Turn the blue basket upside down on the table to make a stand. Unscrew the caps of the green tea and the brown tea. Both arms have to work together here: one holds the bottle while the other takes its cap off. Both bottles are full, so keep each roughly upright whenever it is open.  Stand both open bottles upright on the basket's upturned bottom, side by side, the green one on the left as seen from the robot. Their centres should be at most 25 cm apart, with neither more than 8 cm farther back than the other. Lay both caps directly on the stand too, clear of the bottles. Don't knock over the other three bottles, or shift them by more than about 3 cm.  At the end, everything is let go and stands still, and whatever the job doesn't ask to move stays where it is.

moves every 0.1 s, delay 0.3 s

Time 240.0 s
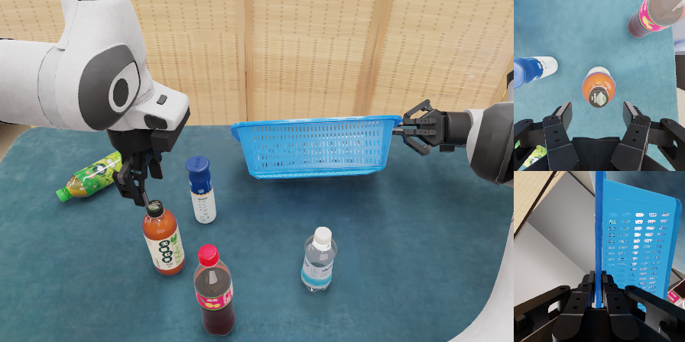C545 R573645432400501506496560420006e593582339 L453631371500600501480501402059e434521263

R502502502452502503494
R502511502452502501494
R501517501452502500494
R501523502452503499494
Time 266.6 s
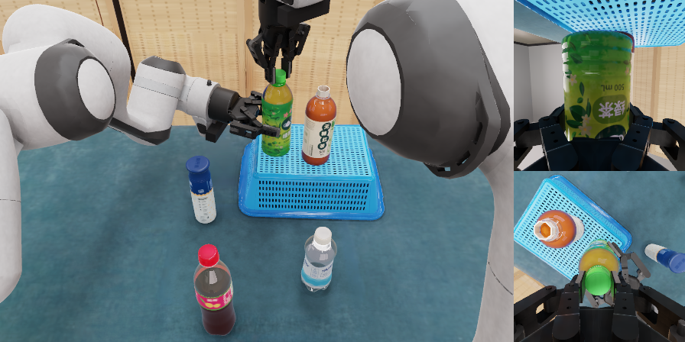C545 R510609427501600500424500435028e544536313 L514638427594511467534501594060e431569347

R500498499500450500490
R500498499500450500490
R500497500500452500490
R501496499500454501490
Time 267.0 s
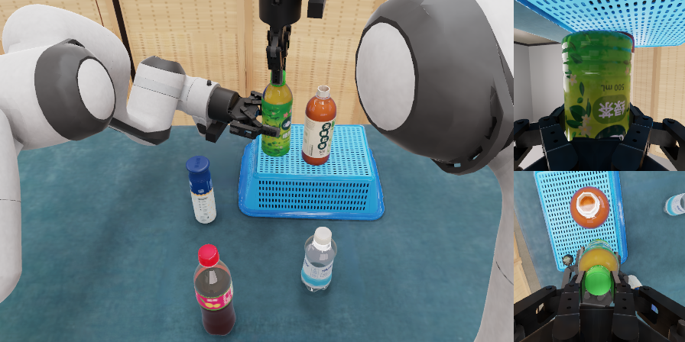C545 R510609427500600500490500401028e546536313 L514638427594511467534501594060e431569347

R501494499500463501490
R501493499500472500490
R500488499500484500490
R500484499500492500490
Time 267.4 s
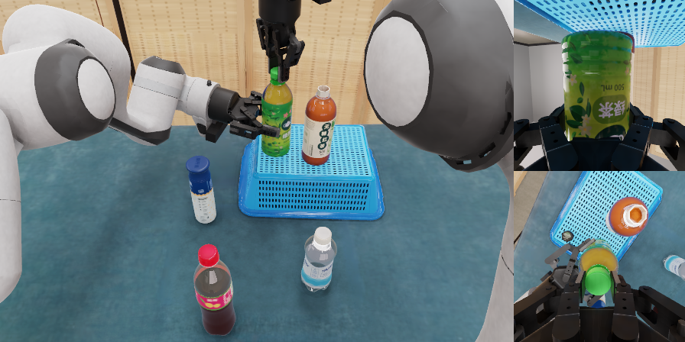C545 R510608428500600500556500417028e547536313 L514638427594511466534501594060e431569347

R500483499499497500490
R500484499
R499492500
R499498500
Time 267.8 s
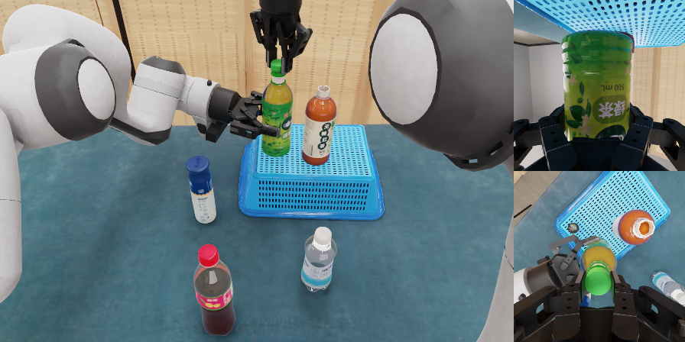C545 R510603428500600500572500431028e548536313 L514638427594511467534501594060e431569347

R499502500
hold
hold
hold
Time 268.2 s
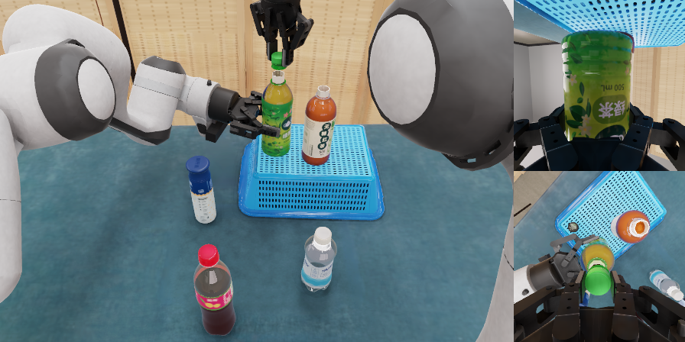C545 R510600427500600499572499431028e547536314 L514638427594511467534501594060e431569347

R513504506 L500504499
R527508511 L500509499
R544516519 L500513500
R549521522 L500514501
R548528521 L500510501
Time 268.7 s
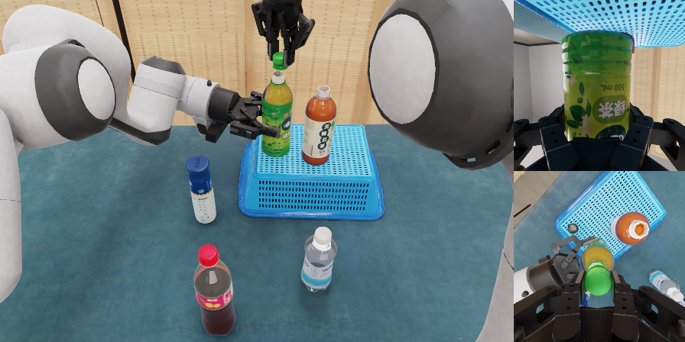C545 R513600429500600499572499431028e548537314 L514639426594511467534501594060e431569348

R546533518 L501507501
R540542511501499501490 L501505500
R536548506 L501504501
R530554497 L500503500
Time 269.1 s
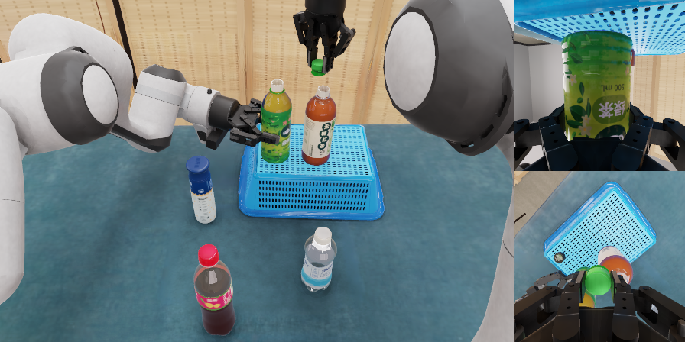C545 R533610437500600499572499431028e553539319 L514643426594510467533501594060e431572349

R527556492
R523556487 L500501500501500501525
R521555485 L500501500501500501525
R516547487 L501501500501500501525
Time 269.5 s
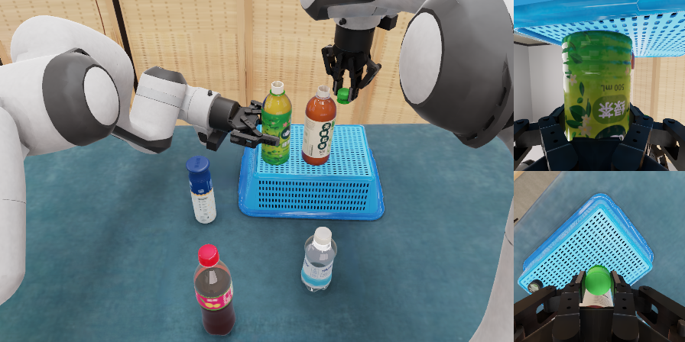C545 R548631439500600499573500431028e557542322 L514644426594510467533501594060e431572349

R511541489 L501503500500500500518
R505529494 L500505499500500500508
R502522497 L499503500
R501513500 L500499501
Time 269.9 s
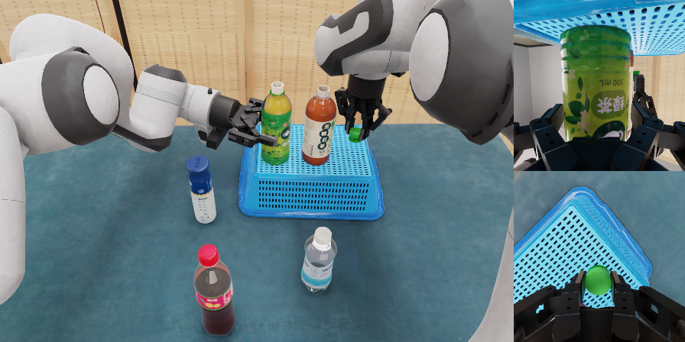C545 R556653433500600500573500431028e560543323 L514644426594511467534500594081e432572349

R501509500
R501504500500499500516
R501501500500499500516
R501500500500500500516
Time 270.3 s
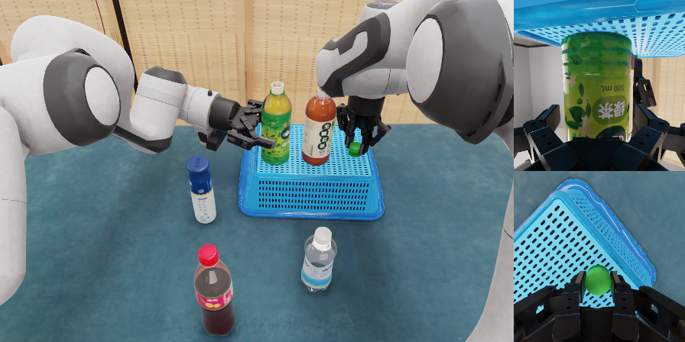C545 R557661432499600500573500431028e560545325 L514644426594511467534500594085e432572349

R501500500500500500509
hold
hold
R501489500 L491499503
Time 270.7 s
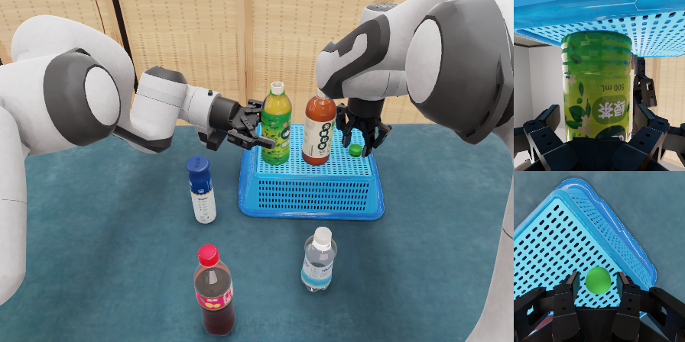C545 R557662432499600500573500432044e560545325 L514644426594511467534500594085e432572349

R500479500 L483497506
R500461499499500500508 L471494510
R499453498499500500508 L466492511
R499450499500500500534 L467493511
R499452499500500500528 L470494510
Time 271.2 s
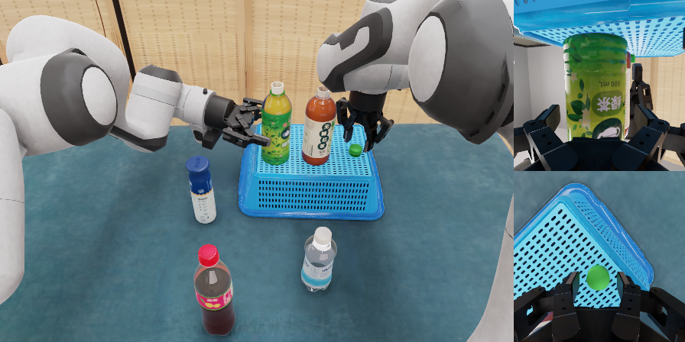C545 R558656432500600500573500432045e560543323 L510644428594511467533500594085e430573349

R499465499499500501530 L479496506
R499475499499500501521 L485497504
R500490500500500501512 L493498501
R499497499 L497500500
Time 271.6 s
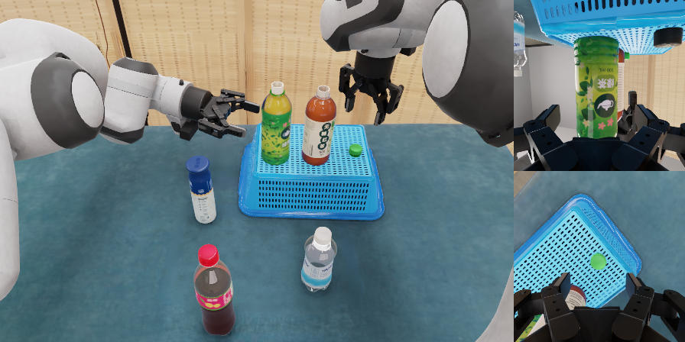C545 R558636432500600500573500432069e560538317 L497641433594511467533500594085e425575349

L500500499
L500501499
hold
hold
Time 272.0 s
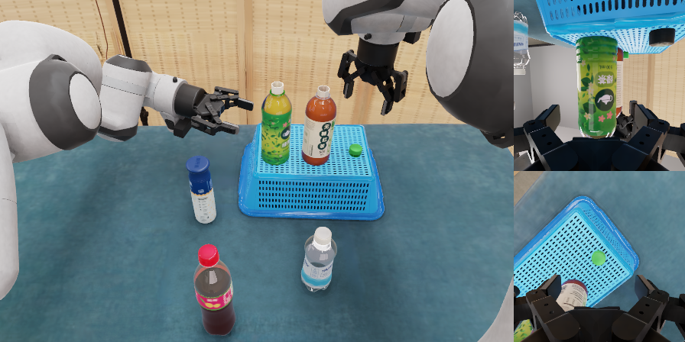C545 R558632432500600500573500432085e560537316 L494640434594511467533500594085e424576350

hold
hold
hold
hold
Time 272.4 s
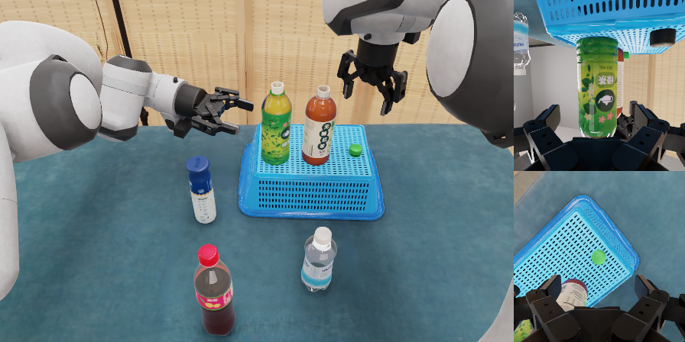C545 R557632432499600500573500432085e560537316 L494640433594511467533500594085e424576350

hold
hold
hold
hold
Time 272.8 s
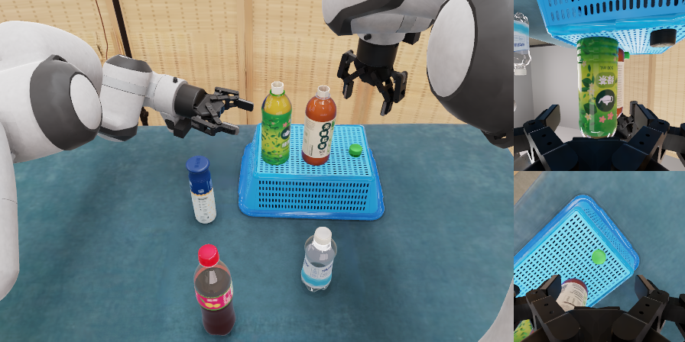C545 R557632432499600500573501432085e560537316 L494640433594511467534500594085e424576350

hold
hold
hold
hold
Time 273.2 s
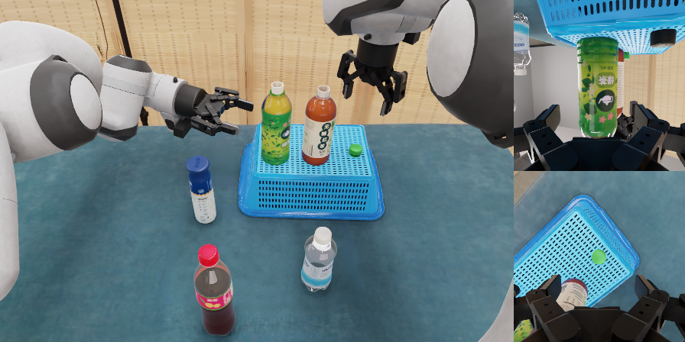C545 R557632432499600500573501432085e560537316 L494640433594511467534500594085e424576350

done
